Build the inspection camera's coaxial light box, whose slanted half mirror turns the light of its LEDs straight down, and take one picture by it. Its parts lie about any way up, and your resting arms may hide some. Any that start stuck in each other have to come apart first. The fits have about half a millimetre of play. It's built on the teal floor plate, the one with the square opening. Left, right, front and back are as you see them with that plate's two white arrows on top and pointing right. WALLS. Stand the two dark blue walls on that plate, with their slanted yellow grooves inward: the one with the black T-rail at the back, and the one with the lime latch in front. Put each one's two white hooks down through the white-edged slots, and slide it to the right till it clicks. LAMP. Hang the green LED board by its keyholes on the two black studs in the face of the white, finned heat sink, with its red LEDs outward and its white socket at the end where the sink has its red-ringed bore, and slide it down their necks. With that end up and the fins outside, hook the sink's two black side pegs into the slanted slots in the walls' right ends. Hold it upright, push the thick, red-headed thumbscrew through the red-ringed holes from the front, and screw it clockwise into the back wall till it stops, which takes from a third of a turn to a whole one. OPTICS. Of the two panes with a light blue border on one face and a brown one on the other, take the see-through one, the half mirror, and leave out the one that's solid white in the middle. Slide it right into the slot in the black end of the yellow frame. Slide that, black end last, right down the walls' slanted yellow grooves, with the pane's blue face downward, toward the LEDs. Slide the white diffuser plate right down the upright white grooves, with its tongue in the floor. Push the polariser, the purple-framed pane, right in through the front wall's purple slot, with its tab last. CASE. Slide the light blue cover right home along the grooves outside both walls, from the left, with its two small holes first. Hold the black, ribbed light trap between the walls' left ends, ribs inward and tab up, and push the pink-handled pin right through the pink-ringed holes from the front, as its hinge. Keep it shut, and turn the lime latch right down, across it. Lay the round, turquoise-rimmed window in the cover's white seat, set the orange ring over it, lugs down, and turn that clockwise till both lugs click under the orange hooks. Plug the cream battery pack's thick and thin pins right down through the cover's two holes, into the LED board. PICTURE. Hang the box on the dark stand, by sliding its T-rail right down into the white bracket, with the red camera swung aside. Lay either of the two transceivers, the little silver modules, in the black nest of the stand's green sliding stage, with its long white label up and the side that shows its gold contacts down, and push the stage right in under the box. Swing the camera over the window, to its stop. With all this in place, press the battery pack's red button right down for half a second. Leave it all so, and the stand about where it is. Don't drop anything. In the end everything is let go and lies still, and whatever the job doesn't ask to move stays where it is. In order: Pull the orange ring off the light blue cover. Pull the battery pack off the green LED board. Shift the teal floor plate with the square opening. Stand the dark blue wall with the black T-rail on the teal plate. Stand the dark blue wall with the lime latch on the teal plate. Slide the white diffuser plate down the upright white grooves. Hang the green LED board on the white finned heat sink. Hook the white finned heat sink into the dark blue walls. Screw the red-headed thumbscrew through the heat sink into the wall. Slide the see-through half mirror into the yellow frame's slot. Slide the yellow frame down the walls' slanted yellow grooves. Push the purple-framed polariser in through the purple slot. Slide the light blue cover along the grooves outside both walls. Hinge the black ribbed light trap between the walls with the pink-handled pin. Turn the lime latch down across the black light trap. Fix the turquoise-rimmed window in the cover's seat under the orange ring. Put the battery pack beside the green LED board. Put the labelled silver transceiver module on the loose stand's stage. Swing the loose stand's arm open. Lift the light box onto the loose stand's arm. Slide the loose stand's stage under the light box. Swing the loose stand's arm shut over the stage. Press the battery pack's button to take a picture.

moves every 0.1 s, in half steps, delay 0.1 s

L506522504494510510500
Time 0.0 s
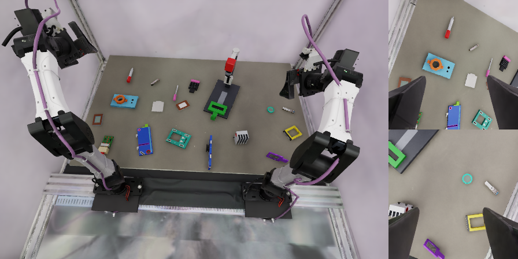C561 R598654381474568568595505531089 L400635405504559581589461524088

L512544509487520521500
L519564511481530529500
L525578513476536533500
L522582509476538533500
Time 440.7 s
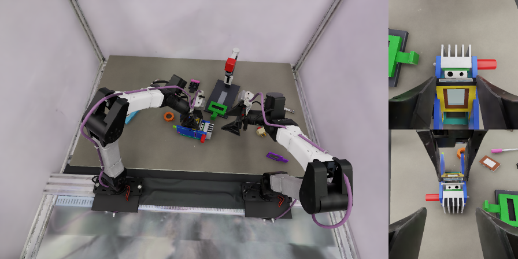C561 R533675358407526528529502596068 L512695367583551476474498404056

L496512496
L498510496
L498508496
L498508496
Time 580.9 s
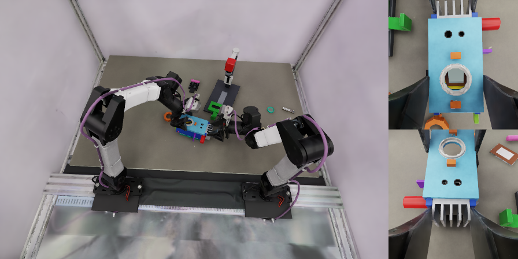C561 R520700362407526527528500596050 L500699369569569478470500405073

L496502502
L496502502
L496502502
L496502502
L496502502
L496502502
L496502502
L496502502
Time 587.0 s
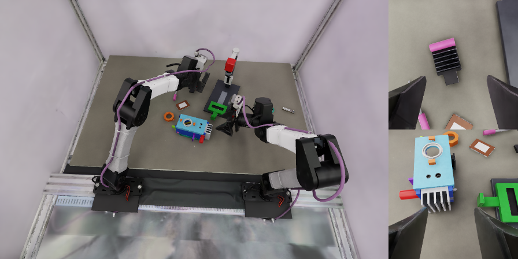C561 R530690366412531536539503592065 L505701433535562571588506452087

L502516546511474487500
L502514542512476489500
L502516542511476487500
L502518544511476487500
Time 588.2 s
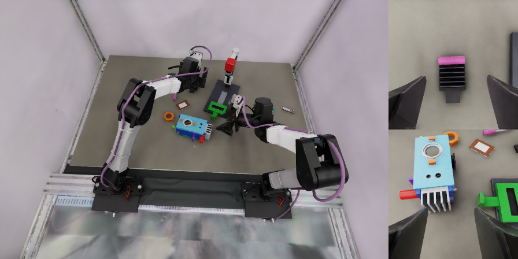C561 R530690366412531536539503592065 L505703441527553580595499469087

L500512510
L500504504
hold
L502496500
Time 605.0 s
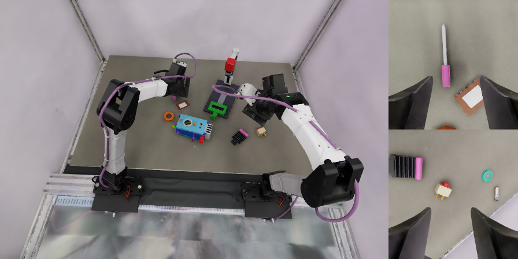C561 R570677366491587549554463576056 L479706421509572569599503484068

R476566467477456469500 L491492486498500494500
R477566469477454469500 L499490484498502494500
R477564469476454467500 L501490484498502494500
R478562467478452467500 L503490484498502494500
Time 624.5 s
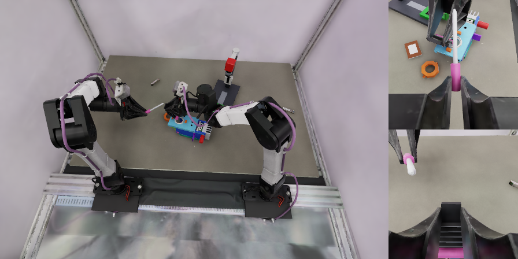C561 R473682379405516525524492597026 L454677370597522510511494401013

R525510473478508497490
R529510473480506497490
R533512474484504497490
R535512474486504497490
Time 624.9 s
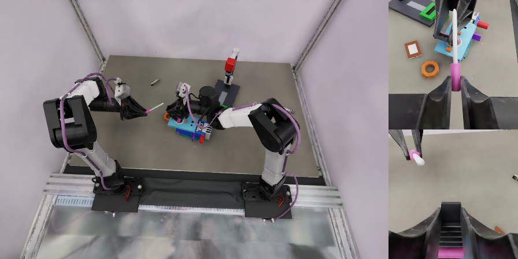C561 R476682376405517526526496597026 L454677370597523510511494401013

R539512478486504497490
R543512480486504497490
R543512480486502495490
R543512478486502495490
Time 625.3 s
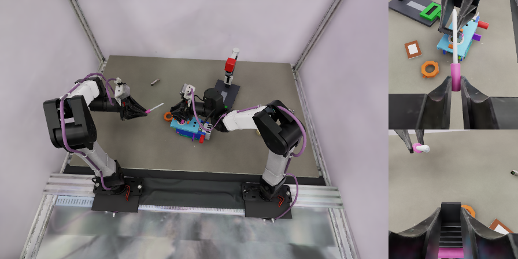C561 R481682375405516527527496596026 L454677370597523510511494401013

R541512478486500495490
R537512478486500495490
R531512479488500497490
R523512481488500497490
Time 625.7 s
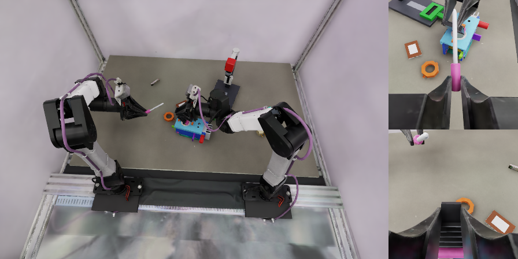C561 R485682374405517528528497596026 L454677370597523510511494401013

R521512481488500497490
R521512481488498495490
R525512479488500495490
R525512479488500495490
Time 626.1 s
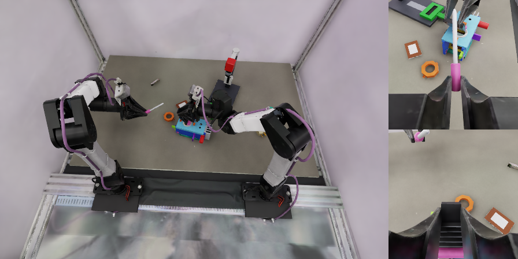C561 R488682374405516528528497596026 L454677370597523510511494401013

R521512481488500495490
R515512481488498495490
R511512483490498494490
R511512483490498494490
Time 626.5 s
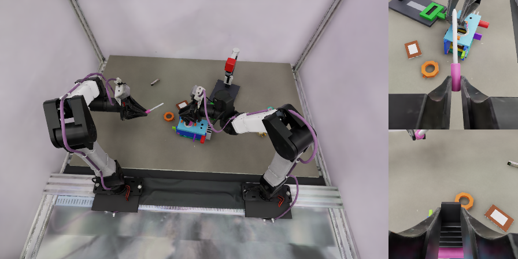C561 R489682373405516528528498596026 L454677370597523510511494401013

R511512485490500494490
R511512485490500494490
R509512486490500496490
R506512490490500496490
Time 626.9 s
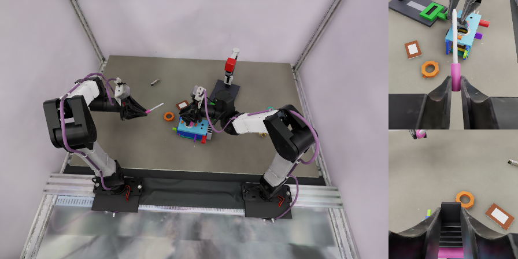C561 R490682372406518528528499596026 L454677370597523510511494401013

R502510492492498496490
R500510494494498498490
R500508496
R498506496
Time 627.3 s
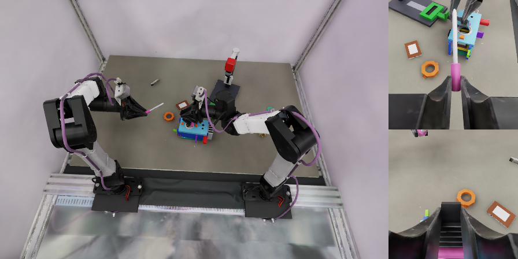C561 R490682372406518527528499596026 L454677370597523510511494401013

R498506498
R498506498
R498504498
R498506498
R498506498
R498506498
R498504498
R498504498
R498504498
R504504490498486498509
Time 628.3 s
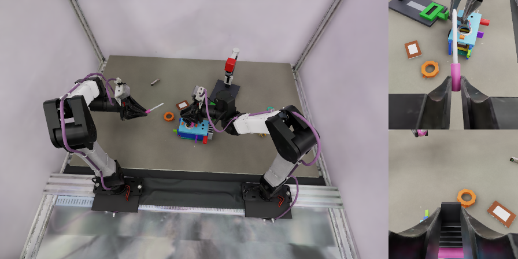C561 R490682372406518527528500596026 L454677370597523510511494401013

R509504480498470498500
R515500481498472498500
R516494489502482498500
R518482497508492500500
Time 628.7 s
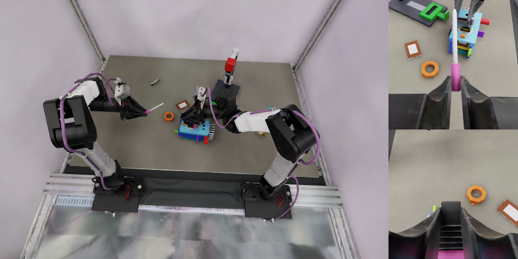C561 R492685367403522514516508598026 L454677370597522510511494401013

R518474505512498501500
R521462511516500503500
R523454515520502505500
R523448517524504507500
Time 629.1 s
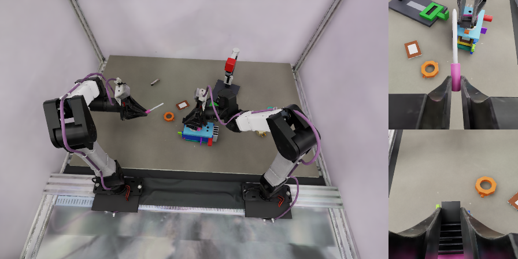C561 R494687366404525510514514598026 L454677370597522510511494401013

R523444517528504509500
R523442517530502509500
R521440519530502509500
R521440521532502508500
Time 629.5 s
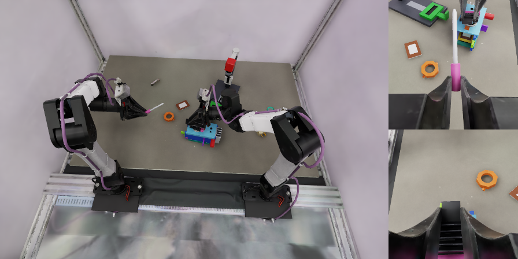C561 R498687365404526510515516598026 L454677370597522510511494401013

R521438521533502510500
R521440519535502510500
R519442519535502510500
R513442519535502510500
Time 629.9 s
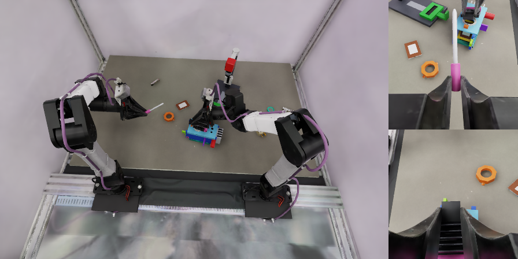C561 R502687364404527511516517597026 L454677370597522510511494401013

R511442522537500510500
R511440522537500510500
R509440524539500510500
R505438524539500512500
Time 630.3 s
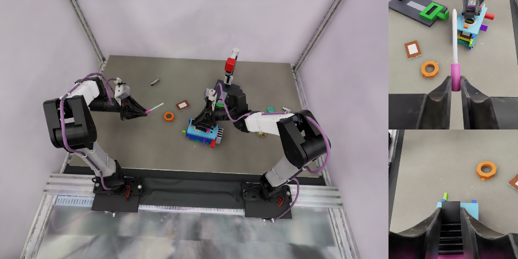C561 R504687364404527511516519597026 L454677370597522510511494401013

R497436524541500512500
R495434526541500512500
R495434526541500512500
R495434526541500512500
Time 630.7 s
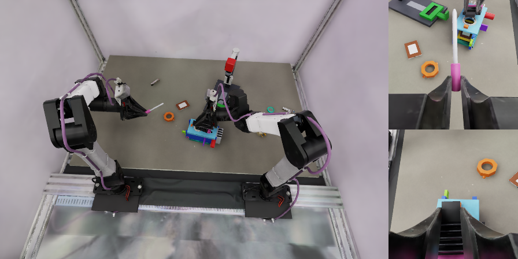C561 R505687364404527510516518597026 L454677370597522510511494401013

R495438526537502512500
R493446526533502510500
R493460524526502509500
R495474520518502507500
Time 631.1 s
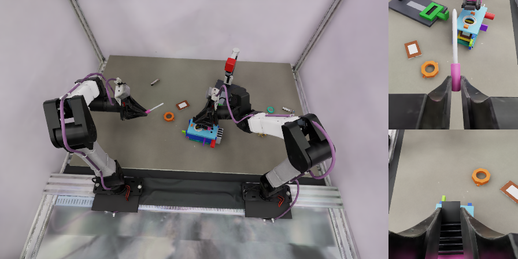C561 R505682365403523512515508599026 L454677370597522510511494401013

R495482516512502505500
R497486512508502504500
R496492508
R498498506
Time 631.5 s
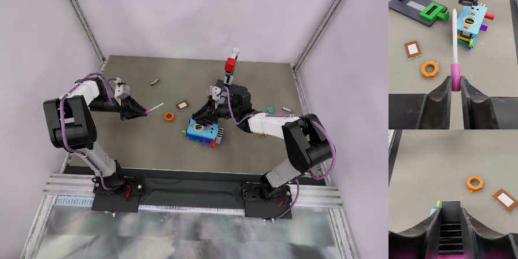C561 R504679366403520514515502599026 L454677370597522510511494401013

R500500504
hold
hold
R512494505494510498490
R524486509490520496490
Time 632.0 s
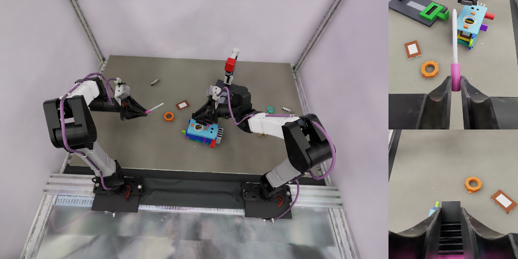C561 R504679367403520515515502599026 L454677370597523510511494401013

R543486512486532493490
R555490509482540493490
R562504505476546491490
R564524503469548489490
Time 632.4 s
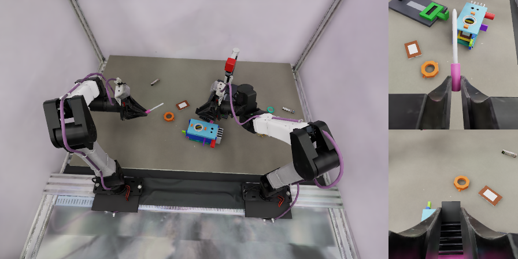C561 R511673370408521533534502594026 L454677370597523510511494401013

R566534503465550488490
R566534505465550490490
R568534505465552490490
R570534503465552490490
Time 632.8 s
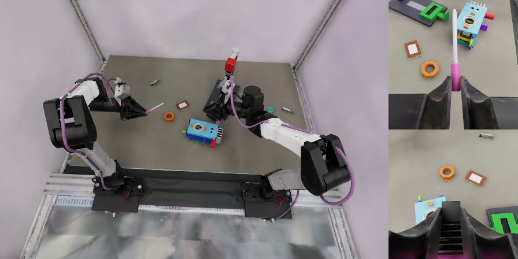C561 R520673373418528550554508584026 L454677370597523510511494401013

R570536503465552490490
R570536503465552490490
R572534503468552492490
R572532503468552492490
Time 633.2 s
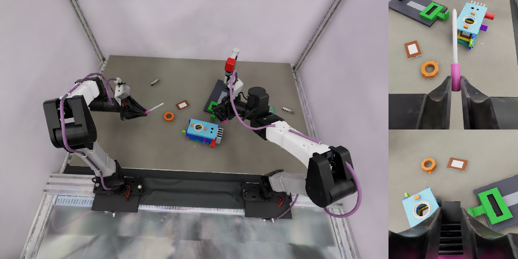C561 R528675374431537563570513570026 L454677370597523510511494401013

R572524505470554491490
R570518507472554491490
R569510511476554493490
R569500513478554493490
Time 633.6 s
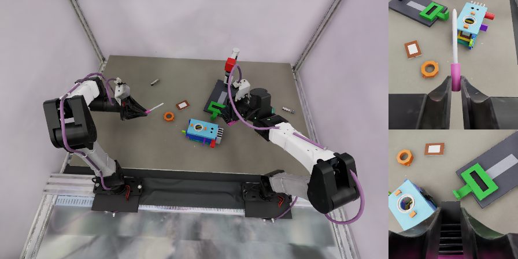C561 R537678375449548571585516550026 L454677370597523510511494401013

R571498513480554493490
R571496511480554493490
R573498511480554493490
R572502509480554493490
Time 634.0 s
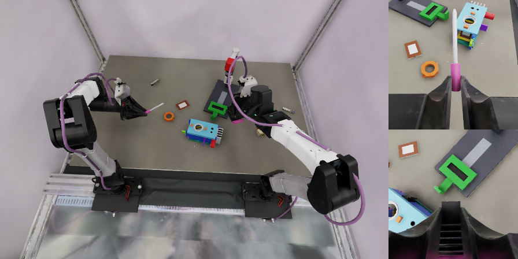C561 R546678377469555577595515528026 L454677370597523510511494401013

R566506507478554493490
R560512505478556491490
R554516501476556491490
R550518500476556491490
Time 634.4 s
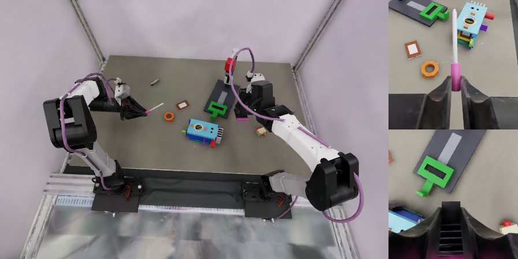C561 R554677380490562577599512504026 L454677370597523510511494401013

R548520498478556491490
R542524496478554491490
R536530492479554489490
R532534491479554489490
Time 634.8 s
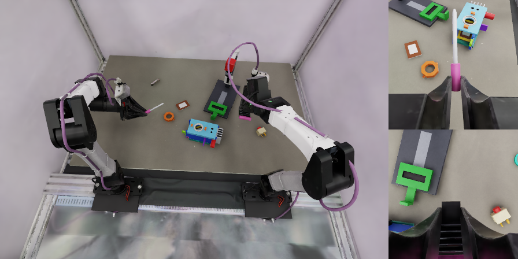C561 R560680381510570571597508479026 L454677370597523510511494401013

R525536489479554489490
R523536487479556489490
R519538485483550489490
R517542483485544489490
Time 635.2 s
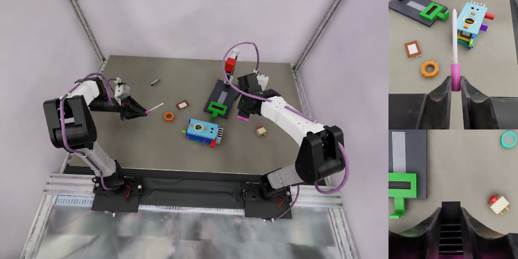C561 R562685382527575560590502457026 L454677370597523510511494401013

R517548481490532490490
R515552483494522490490
R511554487498512492490
R509562486498508492490
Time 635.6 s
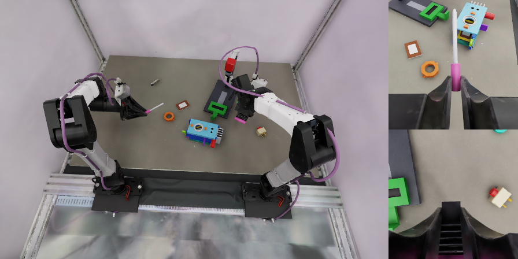C561 R563691381534576555585499448026 L454677370597523510511494401013

R507572486498506492490
R506572490498506492490
R506570492500504494490
R506564494500504494490
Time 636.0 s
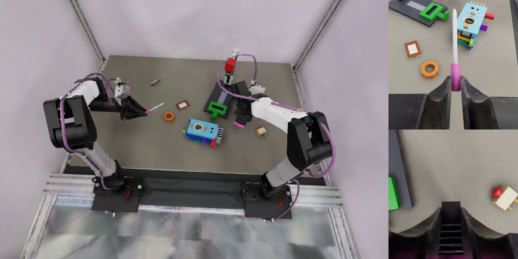C561 R563701380536577553585497447026 L454677370597523510511494401013

R504548494502504494490
R504544494500504494490
R506540494500504494490
R508536490500504494490
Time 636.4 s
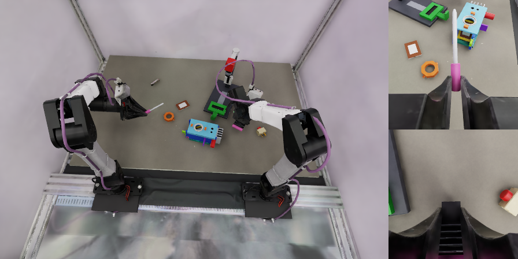C561 R563706381535576554585499447026 L454677370597523510511494401013

R509536486498504492490
R509534486498504492490
R509534486498504492490
R509532484496504492490
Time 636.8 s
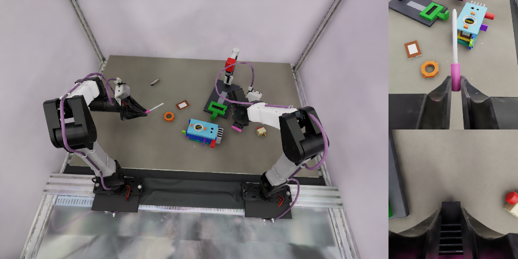C561 R562709381535576555585499447026 L454677370597523510511494401013

R509532482496504492490
R509530484496504492490
R509532482496504492490
R511528481496504492490
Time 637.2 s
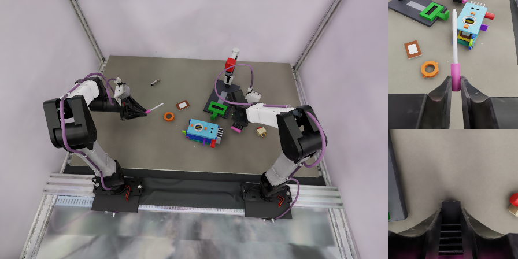C561 R562712381535576555585500447026 L454677370597523510511494401013

R511524481496504492490
R511518481496504492490
R511516481496504492490
R511518479494504492490
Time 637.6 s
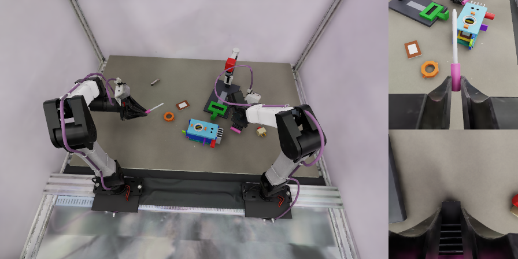C561 R562712382535576555585500447026 L454677370597523510511494401013

R511518479494504492490
R511516481494504492490
R507512484496502494490
R505510486496500494490
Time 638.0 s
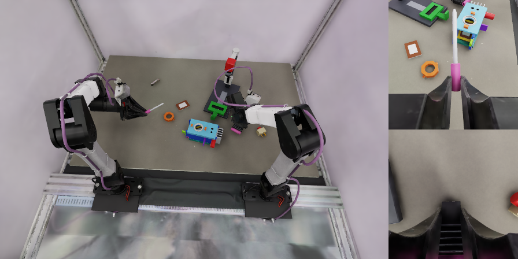C561 R563713381537575554584498445026 L454677370597523510511494401013

R505508488496500496490
R505508488494500496490
R505508488494500498490
R505508488494500498490
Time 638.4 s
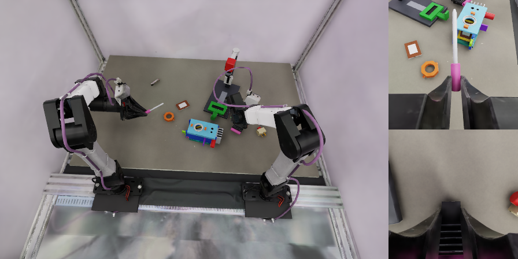C561 R563713381538574555583498445026 L454677370597523510511494401013

R505508488494500498490
R505508488494500498490
R506508490494500498490
R504508492
R504506492
R504506492
R504506492
R504506492
R502506492
R502506492
R502506492
R502506492
R502506492
R502506492
R502506492
R502506492496498498528
R502506494496498498528
R500500500498498500523
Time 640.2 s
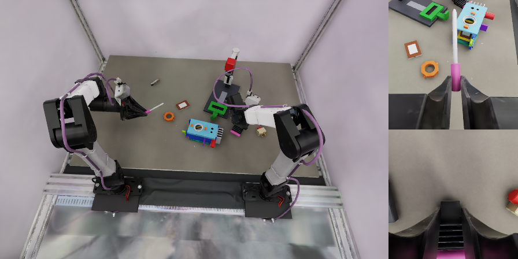C561 R565714378542575551583492444050 L454677370597523510511494401013

R487498513504496508500
R483498517504496510500
R481498515504496510500
R481498517504496510500
R481498517504496510500
R481498517504496510500
R481498515504496510500
R481498515504496510500
R481498515504496510500
R481498517504496510500
R481498517504496510500
R481498517504496510500
R481498515504496510500
R481498515504496510500
R481498517504496510500
R481498517504496510500
R481498517504496510500
R481492519493496518500
R483484521481496525500
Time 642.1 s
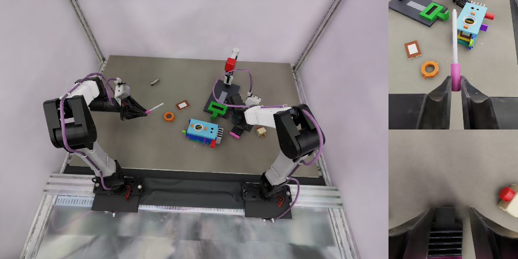C561 R565714378542575551583492444051 L454677370597523510511494401013

R483478521472496533500
R483472521468496538500
R483464523468496538500
R479456531472496539500
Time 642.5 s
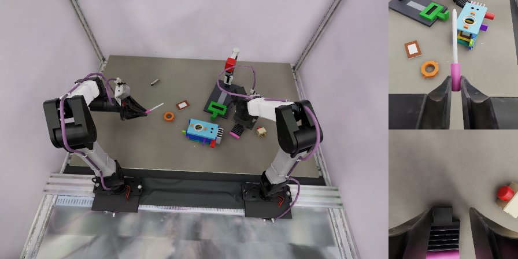C561 R567715376533589531582489444052 L454677370597523510511494401013

R476458539476496539500
R472460547482496541500
R472462551486496541500
R473466555488498541500
